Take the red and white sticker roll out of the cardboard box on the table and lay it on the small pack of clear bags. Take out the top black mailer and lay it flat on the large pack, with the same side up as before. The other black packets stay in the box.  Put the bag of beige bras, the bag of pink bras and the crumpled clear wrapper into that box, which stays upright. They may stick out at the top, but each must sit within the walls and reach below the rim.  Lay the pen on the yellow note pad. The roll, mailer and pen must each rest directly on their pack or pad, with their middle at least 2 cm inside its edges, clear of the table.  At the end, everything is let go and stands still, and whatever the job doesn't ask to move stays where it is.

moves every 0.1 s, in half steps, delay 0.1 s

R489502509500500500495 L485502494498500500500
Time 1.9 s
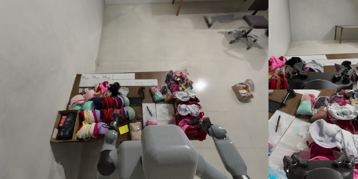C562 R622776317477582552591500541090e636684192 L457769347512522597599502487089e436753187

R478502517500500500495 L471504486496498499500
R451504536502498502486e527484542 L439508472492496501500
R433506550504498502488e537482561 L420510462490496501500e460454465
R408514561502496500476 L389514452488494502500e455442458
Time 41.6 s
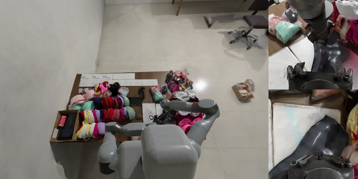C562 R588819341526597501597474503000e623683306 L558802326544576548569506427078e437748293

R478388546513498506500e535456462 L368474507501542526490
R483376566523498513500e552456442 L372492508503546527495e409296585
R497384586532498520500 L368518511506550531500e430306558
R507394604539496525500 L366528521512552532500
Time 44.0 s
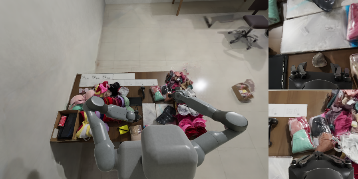C562 R588778377499590544600500503000e641673281 L508821334534591525494529404068e423687319

L511546507
L509532507e527516509
L504516502500502500460e519504506
L500508498500502500460
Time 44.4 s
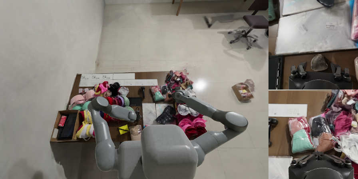C562 R588778377499590544600500503000e641673281 L510827335534591525494528404058e428691321

L498502500500500500461
L500500500500500500480
L500502500500500500489
L500502500500500500490
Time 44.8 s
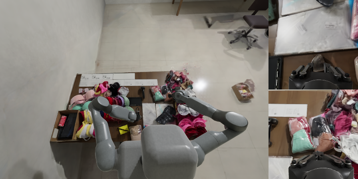C562 R588778377499590544600500503000e641673281 L510828335534591525494529404029e428691321

L500502500500500500490
L502488498
L504474499
L504446497500498500490
L506426497500496498500
L501422494497478490500
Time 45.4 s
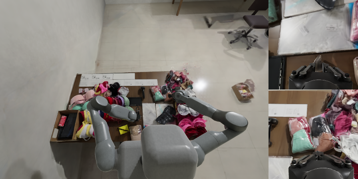C562 R588778377499590544600500503000e641673281 L510819335534591525496528404021e425687320

L493430491492460481500e443472475
L488444484490458481500e445478473
L489446489494466483500
L489456489496472485500
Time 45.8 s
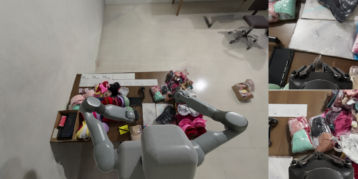C562 R588778377499590544600500503000e641673281 L507807334536588531526522406021e415682315

L493462491496476487500
L497472492497482490500e483484488
L501478494499488492500e495480495
L499488494
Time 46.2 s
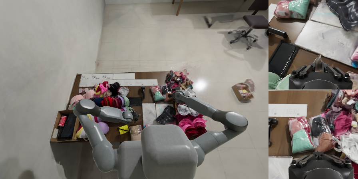C562 R588778377499590544600500503000e641673281 L506802333538586535540518410021e409681311

L499496496
hold
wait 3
L495488507499494496500
L488480517499488492500
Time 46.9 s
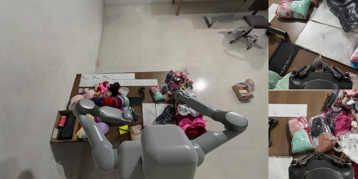C562 R588778377499590544600500503000e641673281 L505801333539586535542517411021e407680309

L477460535498478484500
L470446545497470475500
L450436558500460470500
L438434559498454466500
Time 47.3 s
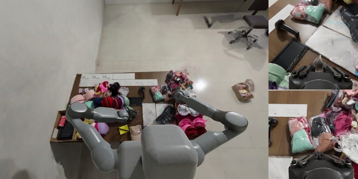C562 R588778377499590544600500503000e641673281 L498791342544579542562508422020e395678298

L416442556498456471500
L400450554497462477500
L384470542498468484500e429522376
L366486535499472490500e439532373
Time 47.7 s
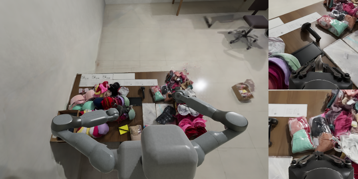C562 R588778377499590544600500503000e641673281 L478782352544573553581494442020e380679277

L362498527497474492500
L362498527497474492500
L358500526497474494500
L356502524497474494500
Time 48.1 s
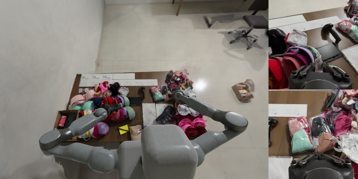C562 R588778377499590544600500503000e641673281 L451781356539571558589487457020e372684255

L354500520497474492500e491524414
L353502516497474492500e494522423
L351502511497472494500
L352504505497472494500
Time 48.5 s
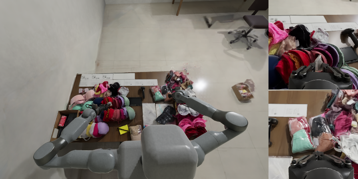C562 R588778377499590544600500503000e641673281 L423781359533571563594480473020e371688239

L355504498496476498500
L351502495496480503500
L354498492496486514500
L353500485495488520500
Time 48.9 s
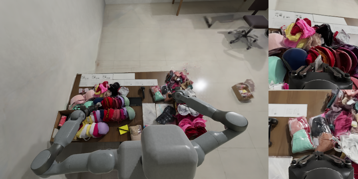C562 R588778377499590544600500503000e641673281 L394782356522573564597482487020e371689230

L358500478495490522500
L358500474495492522500
L359502466495492522500e502486484
L358502462493490521500e502482488
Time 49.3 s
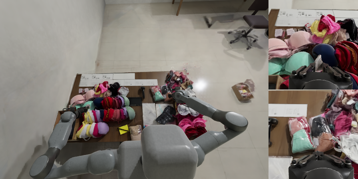C562 R588778377499590544600500503000e641673281 L367783351508578563600496492020e372690225

L360506456493490521500
L360506456493490521500
L366512457493492521500
L374514462493492521500
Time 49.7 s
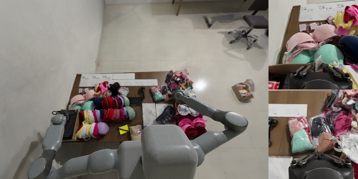C562 R588778377499590544600500503000e641673281 L340784343492580559599511497020e372688224

L399536471494492517500
L422554482495494511500
L447574489495498505500
L456580494
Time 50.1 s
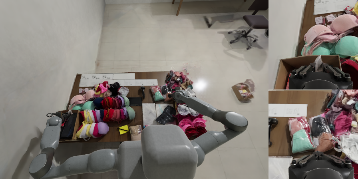C562 R588778377499590544600500503000e641673281 L324793340484581557598520500020e371688231

L472580496
L480572497
L488554498
L490540497
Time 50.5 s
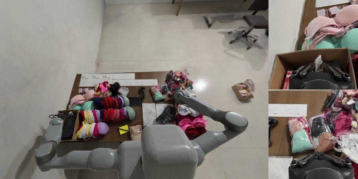C562 R588778377499590544600500503000e641673281 L321806341483581556598520500020e370689241

L492522497500500502534
L494512497500500502534
L496506498498500500525
L500504500498500500508
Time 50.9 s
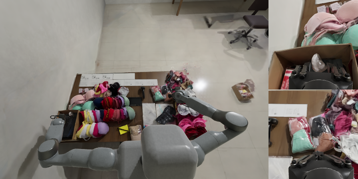C562 R589778377499590544600500503000e641673281 L320809341483581556598521500052e371690244

Le501508494
Le501508494
hold
L501490490
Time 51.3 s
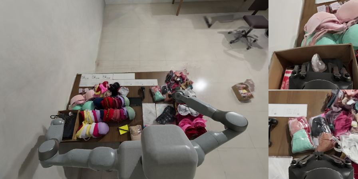C562 R588778377499590544600500503000e641673281 L320809341483581556598521500054e371690243

L504478484
L502458466
L503444458
L480448437503502510500
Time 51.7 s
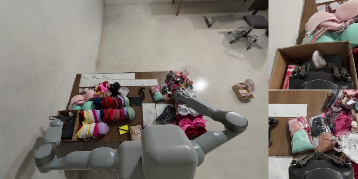C562 R588778377499590544600500503000e641673281 L320803333483582555598520501054e371688235

L459456428505506523500
L447474427505506525500
L446486431501506522500
L453492442499506520505
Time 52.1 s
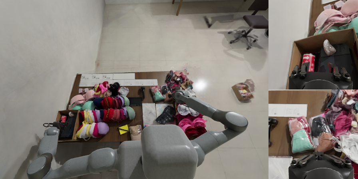C562 R588778377499590544600500503000e641673281 L311798319473576559594535498054e372684222

L456490450500504516505
L466492463500504512500e502480498
L469490472498502512500e500480502
L480490485499500508500
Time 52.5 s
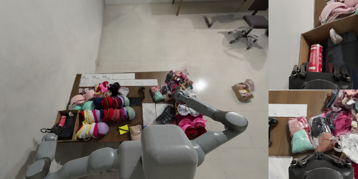C562 R589778377499590544600500503000e641673281 L306798311468574560591542496058e373682219

L490488501
L494488503
L494490503
L494490503
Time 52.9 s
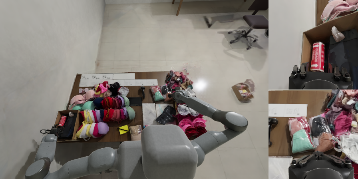C562 R588778377499590544600500503000e641673281 L305798311468573560590543497058e373681219

L494492501
L496494501
L496496499
hold
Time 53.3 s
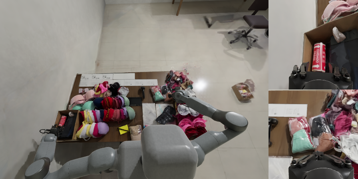C562 R588778377499590544600500503000e641673281 L304797311467573560590544496058e373681220

hold
hold
L495512509499500496500
L490524519499500494500
L484544534499498490500
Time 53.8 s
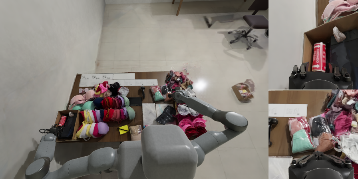C562 R588778377499590544600500503000e641673281 L304799313469574560591541496058e372683224

L477558539498498488500
L473558541497498494500
L470552532
L477540521
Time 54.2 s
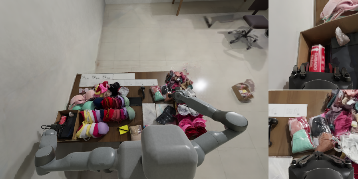C562 R588778377499590544600500503000e641673281 L300810322473576559593535497058e371689239

L484530514
L489514505500500502469
L496506501500500502469
L498502500500500500478
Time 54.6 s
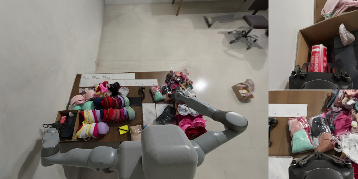C562 R588778377499590544600500503000e641673281 L298813324472576559593537497047e371693245

L500502500500500500481
L500502500500500500481
L502502500500500500481
L504488501
L506474501
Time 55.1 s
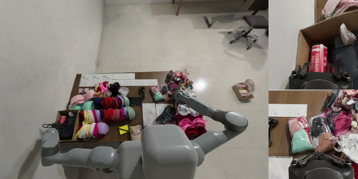C562 R589778377499590544600500503000e641673281 L298813323472576558593537496047e371692243

L506444503
L509420509
L510404513
L516404516
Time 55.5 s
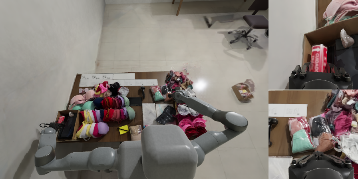C562 R589778377499590544600500503000e641673281 L299800321472577557593537496047e371687234

L514414518
L510426515
L508446513
L505460511e504484486
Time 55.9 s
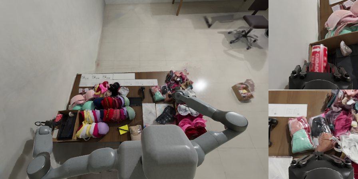C562 R589778377499590544600500503000e641673281 L301787323472577558593536497047e372684224

L505478509e500486498
L501490504
L500496502
L498494502
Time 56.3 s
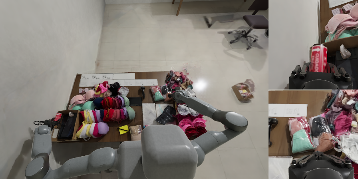C562 R589778377499590544600500503000e641673281 L301785323472577558593536496047e372683223

L498494502
L498494502
hold
hold
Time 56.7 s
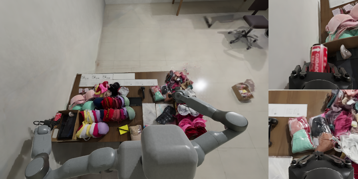C562 R589778377499590544600500503000e641673281 L301784324472576558593536497047e372682223

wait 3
L515500506
L531498512501502496490
L565498524499504492490
L585494531499502490490
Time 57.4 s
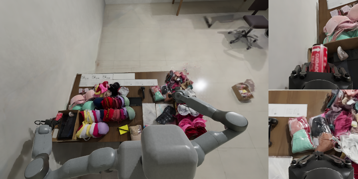C562 R589778377499590544600500503000e641673281 L307784325474577558594534496047e372682221

L615492545502504488490
L633490551502506486490
L644490555500508486490
L642490554500506486490
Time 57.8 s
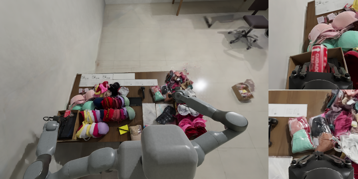C562 R589778377499590544600500503000e641673281 L330783334482579558596526494047e373681220

L643490552500506486490e498492514
L645492551500508486490e495492522
L646496543498508486490
L644498538498506486490
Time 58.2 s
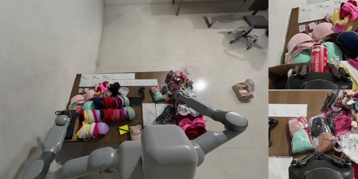C562 R589778377499590544600500503000e641673281 L358781343492581558598516491047e372681222

L644496538500506486490
L649494537500508486490
L647496531500508486490
L647496531500506484490
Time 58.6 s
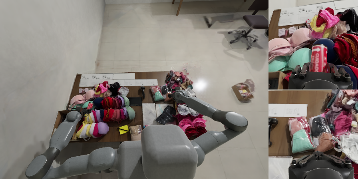C562 R589778377499590544600500503000e641673281 L386781350502582558599506488047e371684228

L646498525501510492490
L646498523502516500490
L653500517502520502490
L651500515502522502490
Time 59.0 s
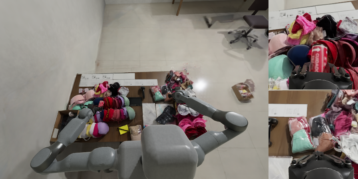C562 R589778377499590544600500503000e641673281 L414781354509581558598504480047e371689239

L650502511501520504490
L648502509501520504490
L651504501501522504490e518564581
L647506499501520504490e528570584
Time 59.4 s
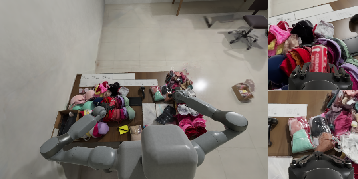C562 R589778377499590544600500503000e641673281 L443782357513581558594508467047e373698255

L650508495500518502490
L648506495501520504490
L646508494501520506490
L646512490499520504490
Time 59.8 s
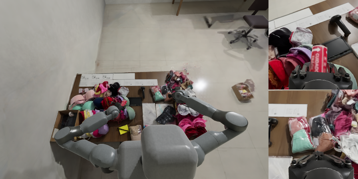C562 R589778377499590544600500503000e641673281 L472783356518581556589511456047e382710273

L644508494501520504490
L639510498503518506490e585524610
L639516498501520506490e596518605
L633522499501520506490
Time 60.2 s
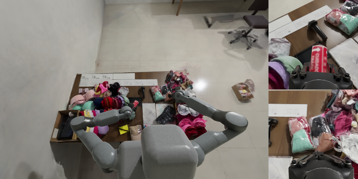C562 R589778377499590544600500503000e641673281 L502785355523581554582513445047e398717293

L611536500503518506490
L597548498503516506490
L575562497499508506490e576502550
L565566496e571496545
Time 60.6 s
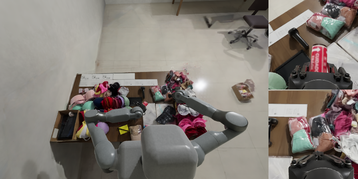C562 R588778377499590544600500503000e641673281 L523794354526581552576516437047e415722305

L548568504
L544574502
L536582499e554512517
L531586498e552508517
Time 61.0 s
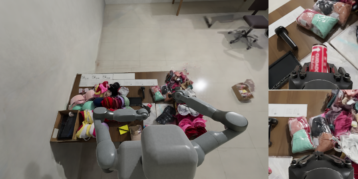C562 R589778377499590544600500503000e641673281 L533808353526581552576516437047e427725311

L520578503
L518570502
L514556498
L510540501
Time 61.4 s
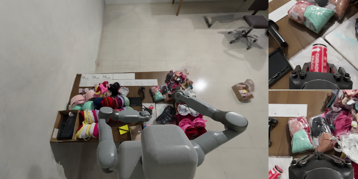C562 R589778377499590544600500503000e641673281 L538821353526581552576517437047e434728312

L504522502502500500519e515494508
L500510500502502500519e511486511
L496508499500502502516
hold
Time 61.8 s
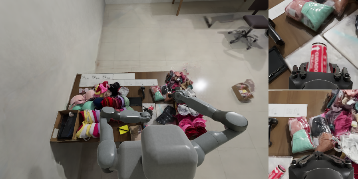C562 R589778377499590544600500503000e641673281 L538824353526581552576517437064e437728313

hold
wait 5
L497486494
L496472487
L491442477
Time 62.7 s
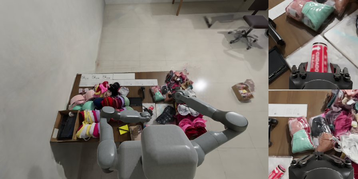C562 R589778377499590544600500503000e641673281 L537822353525581553576517437064e435726313

L486420468
L470404448503504494500
L455402428503508492500e417448489
L431432411504516482507e378450462
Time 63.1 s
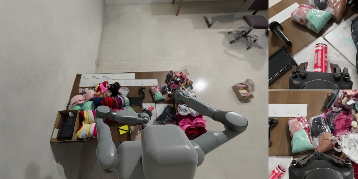C562 R589778377499590544600500503000e641673281 L530805344527580553575517436064e422720310

L418458403507522475507
L395486394505522476510
L403482393507522477506
L400486395507520477509
